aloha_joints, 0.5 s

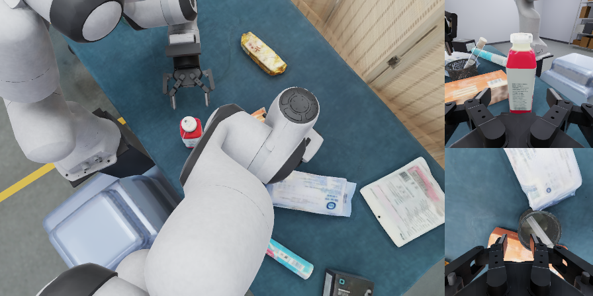R joints 10 -6 11 -151 1 146 49, 401 -99 138, 2 -1 -100, -96 -28 -1, 37. L joints -14 22 24 -140 -50 88 126, 289 130 113, -49 -82 -30, -86 51 -1, 85. Camera 189 -159 969, 11 15 -98, 80 -59 0
[-0.237, 0.384, 0.424, -2.444, -0.875, 1.532, 2.195, 1.00, 0.179, -0.102, 0.189, -2.635, 0.015, 2.545, 0.859, 0.44]

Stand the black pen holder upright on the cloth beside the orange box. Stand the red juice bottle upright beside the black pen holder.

[-0.316, 0.365, 0.344, -2.573, -1.006, 1.667, 2.228, 1.00, 0.174, 0.071, 0.183, -2.642, -0.042, 2.708, 0.902, 0.44]
